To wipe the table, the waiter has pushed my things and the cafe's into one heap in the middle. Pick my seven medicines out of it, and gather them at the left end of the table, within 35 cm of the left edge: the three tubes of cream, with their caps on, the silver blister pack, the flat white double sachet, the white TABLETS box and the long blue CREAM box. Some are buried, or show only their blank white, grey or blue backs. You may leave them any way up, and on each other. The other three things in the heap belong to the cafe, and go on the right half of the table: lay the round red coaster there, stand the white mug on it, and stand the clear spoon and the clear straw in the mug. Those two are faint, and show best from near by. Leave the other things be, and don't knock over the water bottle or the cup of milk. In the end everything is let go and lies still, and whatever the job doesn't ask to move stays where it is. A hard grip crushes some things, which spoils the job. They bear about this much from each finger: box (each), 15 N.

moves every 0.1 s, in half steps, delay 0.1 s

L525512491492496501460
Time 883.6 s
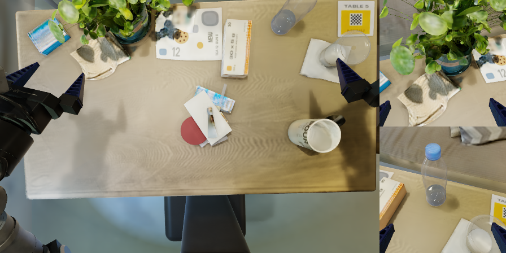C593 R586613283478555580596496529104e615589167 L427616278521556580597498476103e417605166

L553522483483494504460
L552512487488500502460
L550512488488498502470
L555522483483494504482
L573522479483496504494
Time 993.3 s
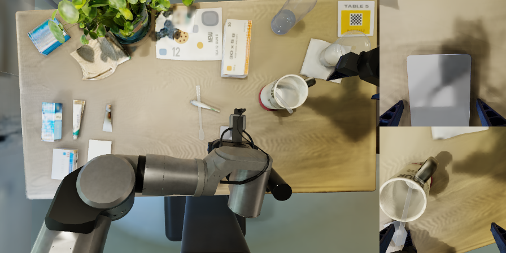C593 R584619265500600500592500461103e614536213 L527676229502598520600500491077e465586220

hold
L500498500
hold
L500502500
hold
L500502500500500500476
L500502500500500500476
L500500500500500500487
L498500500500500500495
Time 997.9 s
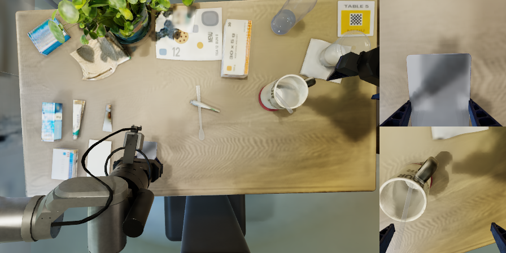C593 R584619265500600500592500461103e614536213 L461662219502598520600500490059e400567205

L427502485500502500500
L457500488
L455502488
L443500489
L425502484
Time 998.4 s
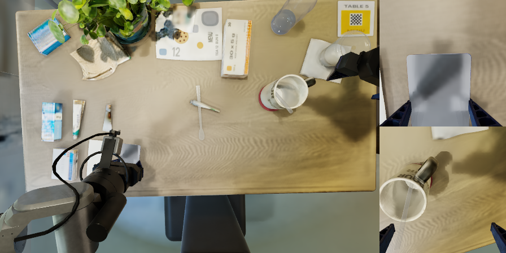C593 R584619265500600500592500461103e614536213 L447662217503598521599499489059e391557196

L455502490
L455502492
L441502490e483466458
L423504486e484460454
L455502492
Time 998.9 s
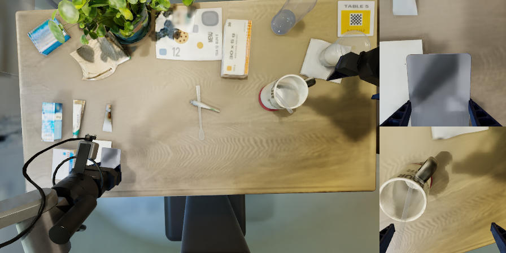C593 R584619265500600500592500461103e614536213 L432662214503598520599499488059e386548186

L460512495
L457522492
L449522489
L461518493
L476510495
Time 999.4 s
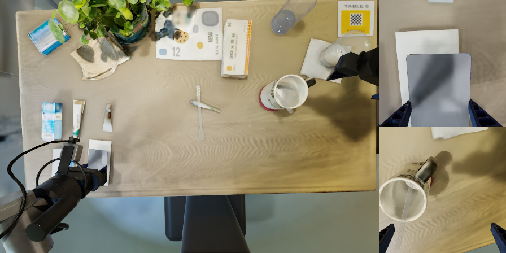C593 R584619265500600500592500461103e614536213 L421666213503598520599499489059e385544182

L490514497
L498520498
L500522498
L498518498
L498516498
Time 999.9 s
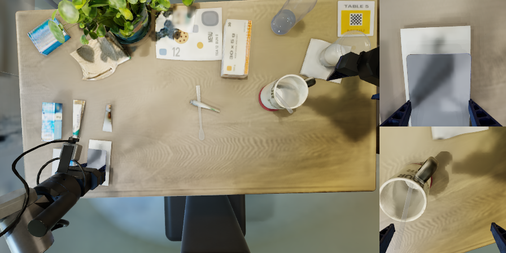C593 R584619265500600500592500461103e614536213 L420670212503598520599500489060e385546182

L498510498
L500510498
L500512498
L500514498
L498510498500502500517
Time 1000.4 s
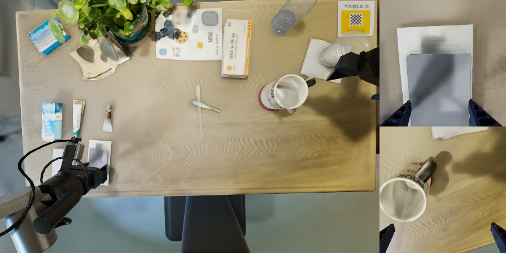C593 R584619265500600500592500461103e614536213 L420673212503598520599500489060e385548183

L500504498500502500517
L500502498500500502510
hold
hold
hold
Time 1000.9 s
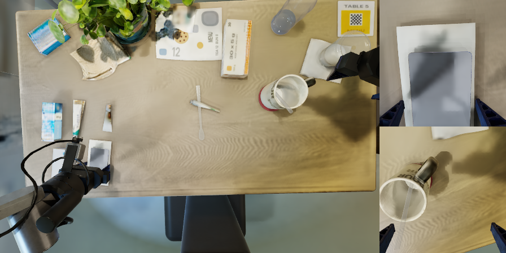C593 R584619265500600500592500461103e614536213 L419673212502598520599501489075e385548183

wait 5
L500468502
L500436502
L522426517498492498500
L545428528496482498500
L559456540498478500460
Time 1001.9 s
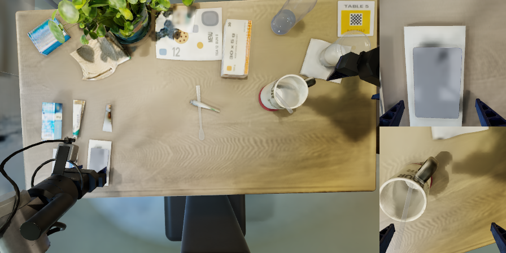C593 R584619265500600500592500461103e614536213 L422662213501598518600500494075e385542182

L564486538500476500460
L557498529498480498470
L552500531498480500489
L556502537498476500500
L552502533498480498500
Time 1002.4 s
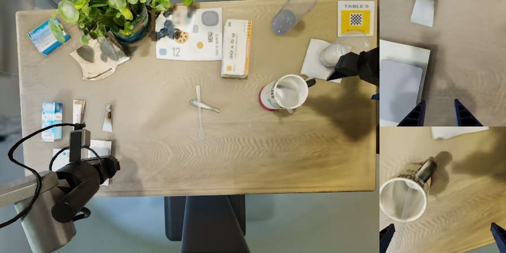C593 R584619265500600500592500461103e614536213 L437659221497599515599500516032e389550192

L550502533498478500500e526550534
L556502533496474499500e533558539
L552502531498478498500
L548502532498478500500
L556504533496474499500
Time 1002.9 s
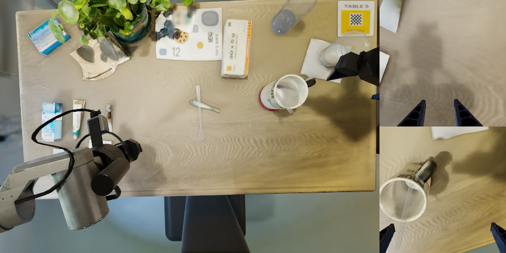C593 R584619265500600500592500461103e614536213 L451659228496599512593500536031e397563203

L550502535498478498500
L548502532498478498500
L556502533498474500500
L550502533498480498500
L548502532498480498500
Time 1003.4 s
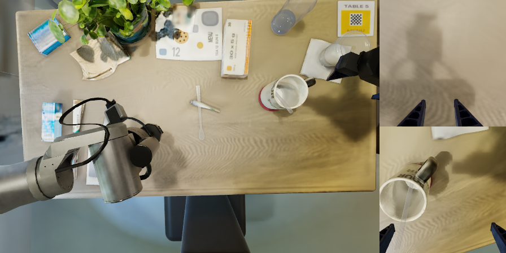C593 R584619265500600500592500461103e614536213 L465660236495600508583500555031e409571212

L554504535498472500500e553534523
L552502531498478498500e548532518
L549504530498478498500
L554504531496474498500
L550500531498478498500
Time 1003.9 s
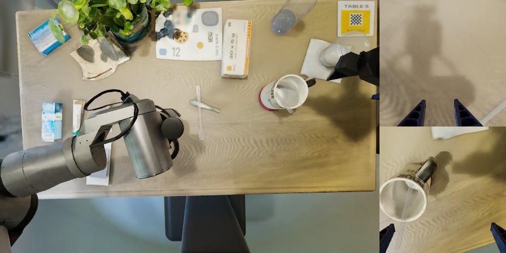C593 R584619265500600500592500461103e614536213 L479661243496600504570500572031e421578218

L548502532498476498500
L556504533498474498500
L549502530498478498500
L545502530498478498500
L545502528498478498500
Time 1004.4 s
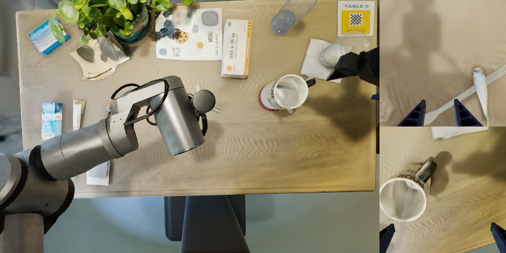C593 R584619265500600500592500461103e614536213 L493662251497600502553500585031e435581222

L541500525498482498500
L530500520500484498500e534510500
L526502517500488498500e529510498
L521504511498490498500
L515500512500492498500
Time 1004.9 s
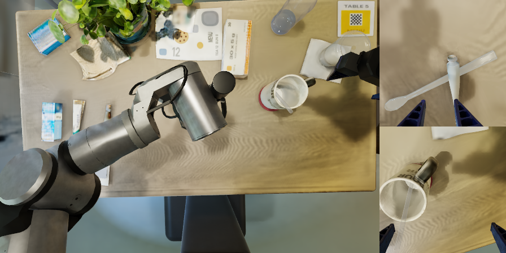C593 R584619265500600500592500461103e614536213 L502663256499600500541500591031e445582223

L513498512500494500500
L513500510500494500500
L511500507500494500500
L509500507500494500500
L511500509500494498500
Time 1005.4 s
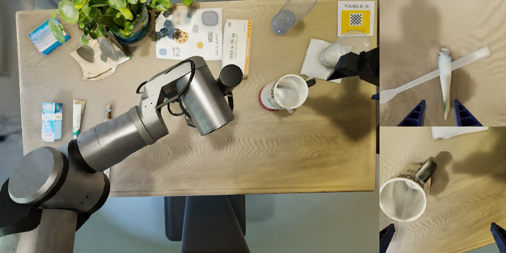C593 R584619265500600500592500461103e614536213 L506663257500600500536500593031e449582224

L507500509
L503498504
hold
hold
hold
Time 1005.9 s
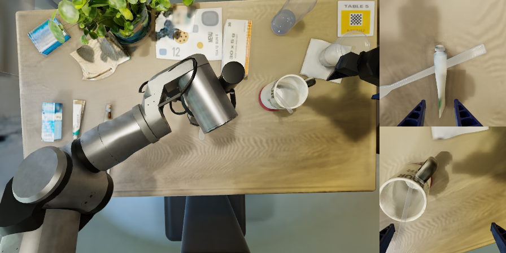C593 R584619265500600500592500461103e614536213 L507663259500600500534500594031e451582224

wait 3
L491524505
L485548508500498502500
L484554502
L492546497
L496534498
L496524498
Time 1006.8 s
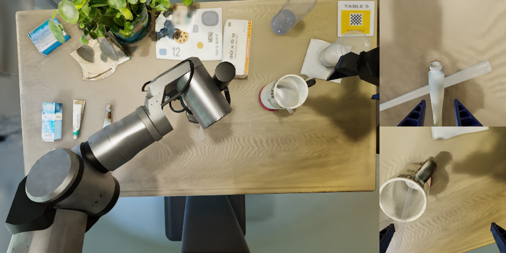C593 R584619265500600500592500461103e614536213 L506673260500600500533500595031e453585222

L498512498500500500494
L496506498498500500494
L498504498500502500488
L498502500500500500488
L500500500500500500488
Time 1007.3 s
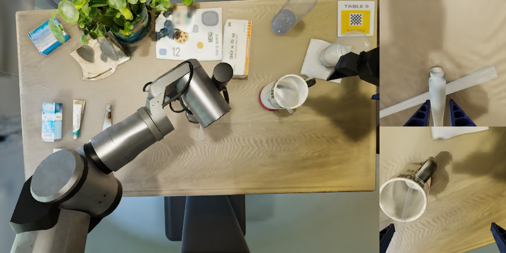C593 R584619265500600500592500461103e614536213 L505675260500600500533500594019e454585222

L498502500500500502491
L498502500500500502492
L498502498500500500494
L498502498500500500495
L498502500500500500495
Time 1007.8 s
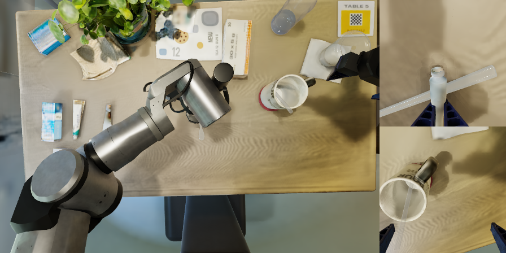C593 R584619265500600500592500461103e614536213 L505675260500600500533500595010e454585222

L498488500500500500504
L498474500
L502450500
L508432503
L507454505
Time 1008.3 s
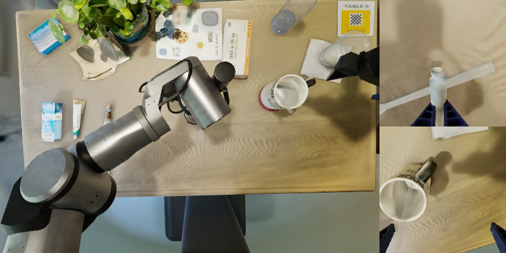C593 R584619265500600500592500461103e614536213 L504668259499600499532501595010e451584223

L507484505
L502496502
L502496502
L504496502
L504496502
L502498502
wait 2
L476488499500512500500
L450480496500524500500
L434486496498526500500
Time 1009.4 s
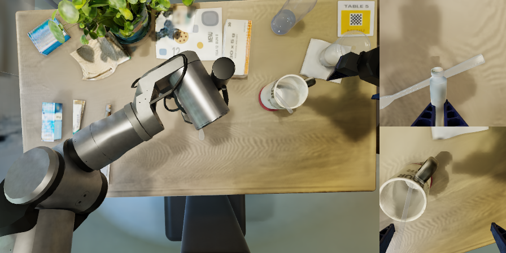C593 R584619265500600500592500461103e614536213 L502663260500600500539500592010e447582224

L435496492498528498500
L442500495500522498500
L444500493498522498500
L439500492498526498500
L442502495500522500500
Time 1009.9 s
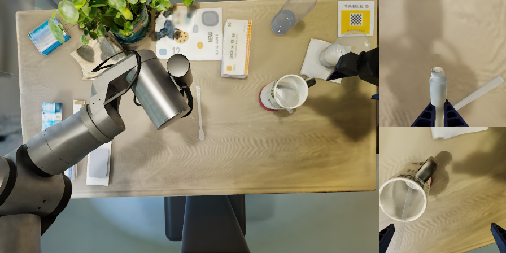C593 R584619265500600500592500461103e614536213 L485661258501600499560500580010e432580222

L444502493498522500500
L436500494498526498500e456500478
L440502496500522500500e461502477
L442502493498522500500
L437500492498526498500
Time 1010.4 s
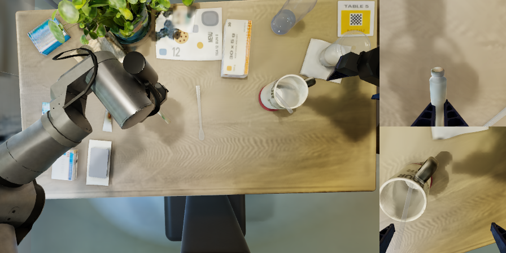C593 R584619265500600500592500461103e614536213 L469661257502600497577500564010e420578217

L440502494498520500500
L444502495498522500500
L436500496498526500500
L438502494500520500500
L440502494500520500500
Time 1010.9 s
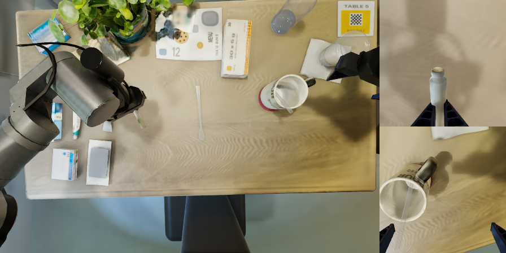C593 R584619265500600500592500461103e614536213 L453661256502600496589500545010e411574213

L435502492498526500500
L442502497498522500500
L440502494498520500500
L434502494498524500500e478496479
L438502494498520502500e484500482
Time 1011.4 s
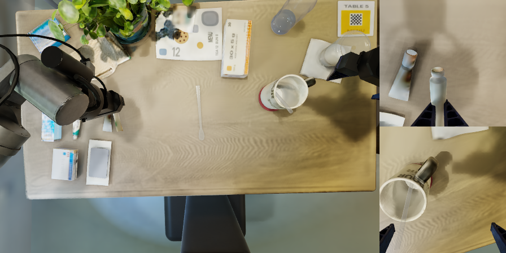C593 R584619265500600500592500461103e614536213 L438661255502600494597500523010e405571209

L440504494498520500500
L432504495498526500500
L436506494498520502500
L450520496498516502500
L458532495498514500500
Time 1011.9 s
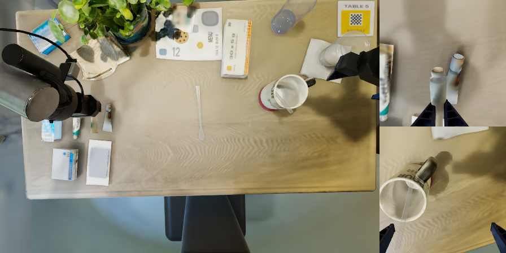C593 R584619265500600500592500461103e614536213 L422662254500600493600500501010e401569205

L465534491498512500500
L473526492498508502500
L487524494
L497526496
L499524496
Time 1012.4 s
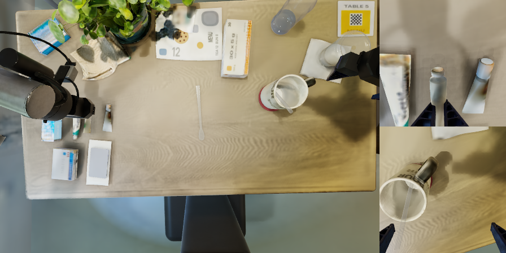C593 R584619265500600500592500461103e614536213 L416669254499600492600500493010e402571205

L497520496
L497516496
L499512496
L499512496
L498514498
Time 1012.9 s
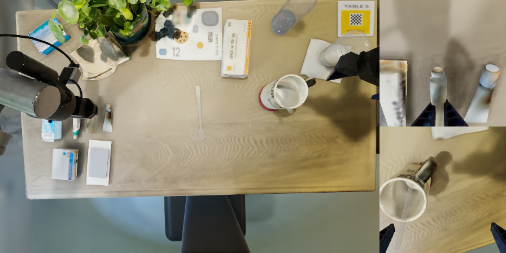C593 R584619265500600500592500461103e614536213 L416672253499600492600500493010e403573205

L499516496
L499510496
L497506496500500500516
L496504498500500500516
L497502496500500500510
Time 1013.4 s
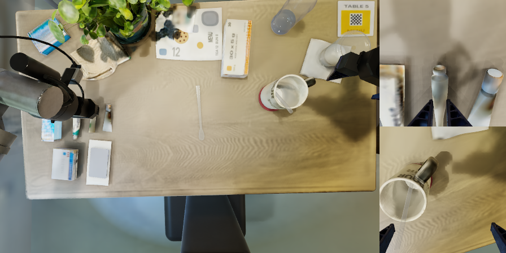C593 R584619265500600500592500461103e614536213 L416674253500600492600500493020e404575205

hold
hold
hold
hold
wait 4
R472496500502496500460 L500470500
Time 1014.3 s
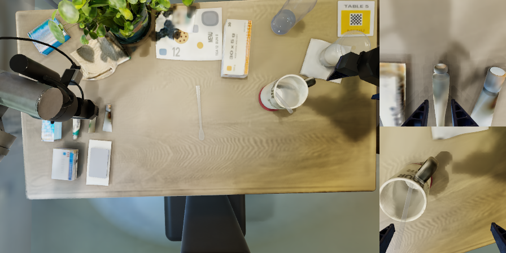C593 R584619265500600500592500461103e614536213 L415675253500600492600500493025e403574205

R441494501504492501460 L500440502
R449494502502492500460 L501452506500502500500
R451494502502492500460 L503462504
R439492502504492499471 L502454498
R425492500504490499487 L501446504
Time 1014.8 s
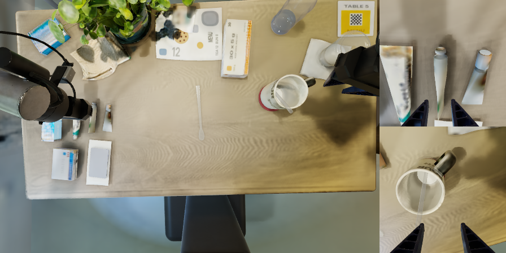C593 R573618265500600501594500465035e610536217 L415664252500600491600500493025e400569204

R427494501502490500500 L503470504
R428498499502490500500 L501492504
R432498499504490499500
R432508499504488499500e464522528
R432518499502488498500e460528529
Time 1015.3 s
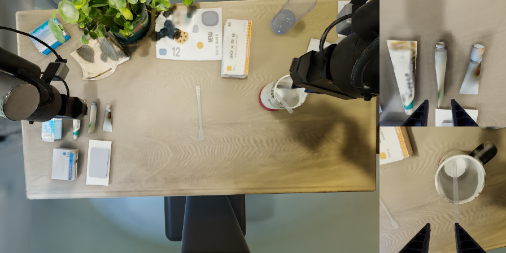C593 R554617265501600505596500473028e602537224 L415659253500600492600500493025e398566204

R432522495500490500500
R439530500502490500500
R443538503504490501500
R446540499502492500500
R452548498502492498500
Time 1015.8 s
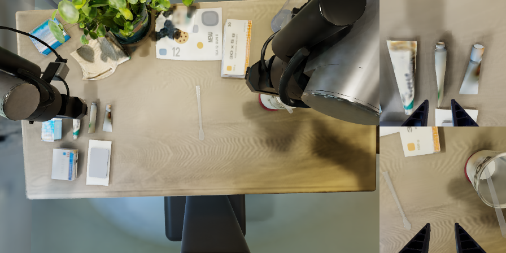C593 R538625265501600507599501483028e591543230 L415659253500600492600500493025e398566204

R454554498502492498500
R456556494502492500500
R458556499502492500500
R460558497500492498500
R460556497502492498500e461546503
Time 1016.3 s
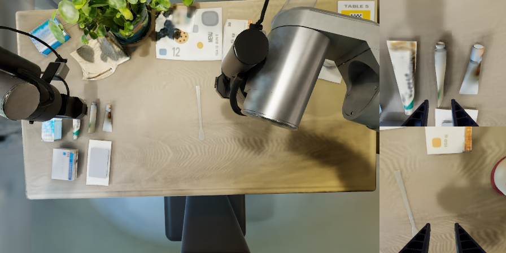C593 R526638265500600510600501491028e581551234 L415659253500600492600500493025e398566204

R460558499502492500500e462548501
R456558496500492502500
R460556499502492500500
R460558497502492498500
R464554497502492498500
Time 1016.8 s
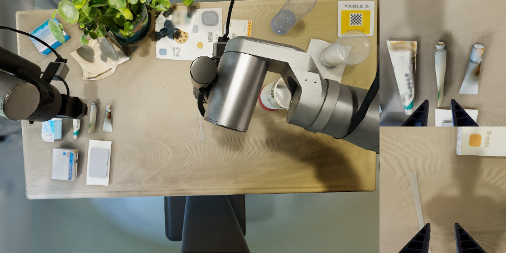C593 R514653265500599512600501498028e570561234 L415659253500600492600500493025e398566204

R470546498502494500500
R478536499500496500500
R480530497500496500500
R484524500
R488520498500498500500
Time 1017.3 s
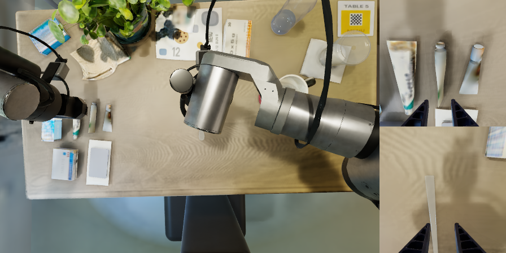C593 R507662265499599514600501503028e562567233 L415659253500600492600500493025e398566204

R490516499500496500500
R492514499
R492512499
R492512499502498498500
R492512499
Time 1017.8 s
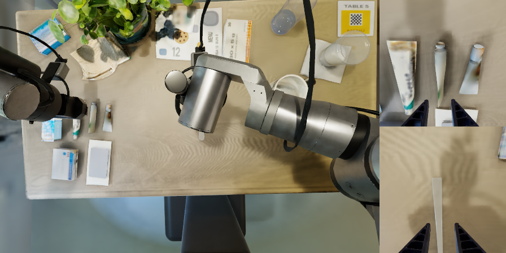C593 R505665265499599514600501505028e558569232 L415659253500600492600500493025e398566204

R492512497
R496508499
R498504498
hold
hold
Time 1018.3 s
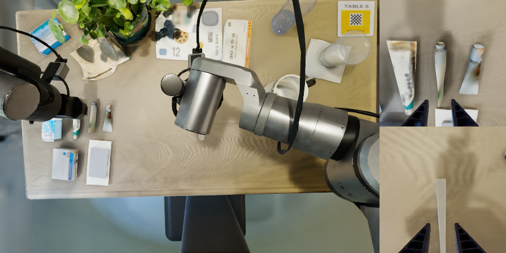C593 R504667265499599515600500506028e556570232 L415659253500600492600500493025e398566204

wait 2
R500508502
R499512504
R501514506
R499512506
R499512506498498500500
R499514506
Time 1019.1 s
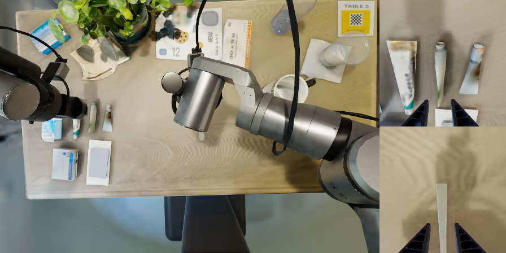C593 R503670266499599514600500507028e554571231 L415659253500600492600500493025e398566204

R501514508
R499512506
R499512506
R498510504
R500510502
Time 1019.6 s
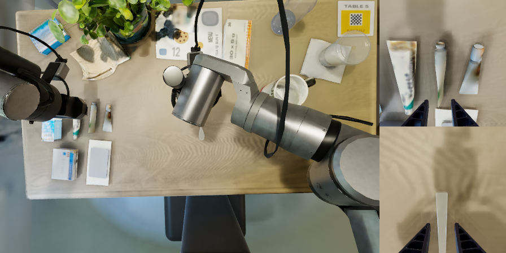C593 R503673268499599514600500507028e551573230 L415659253500600492600500493025e398566204

R500512500
R500514500
R500510500
R502506500
R502506500
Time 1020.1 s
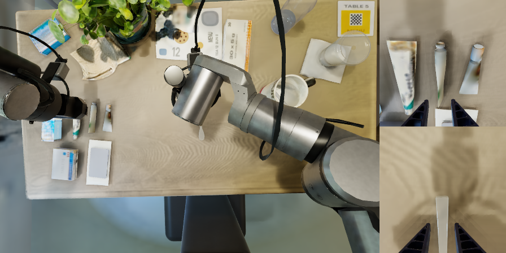C593 R503676268499599514600500507028e550575229 L415659253500600492600500493025e398566204

R500508500
R500506500
R500506500
R502506500
R500506498
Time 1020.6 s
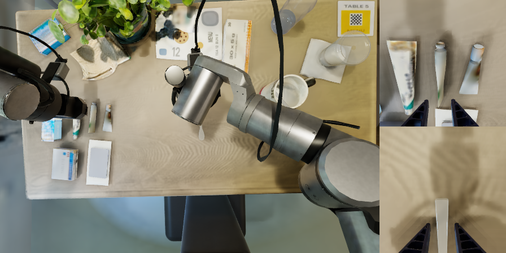C593 R503677268499599514600500507028e549575228 L415659253500600492600500493025e398566204

R500500500
hold
R502496500
R502494498
R502496500
hold
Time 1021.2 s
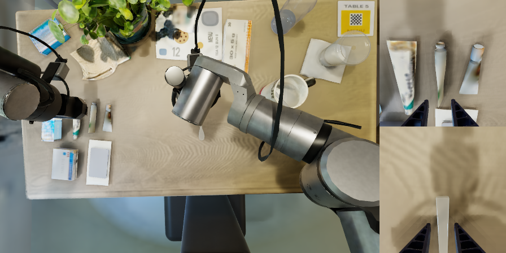C593 R503677267499599514600500507027e550575228 L415659253500600492600500493025e398566204

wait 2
R500500502
hold
R500500500500500500494
R500500500500500500494
R500500500500500500488
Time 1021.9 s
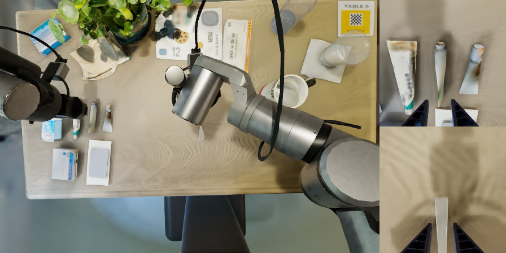C593 R503677268499599514600500507023e549575228 L415659253500600492600500493025e398566204

R500500500500500500488
R500500500500500500490
R500500500500500500493
R500500500500500500493
R500500500500500500495
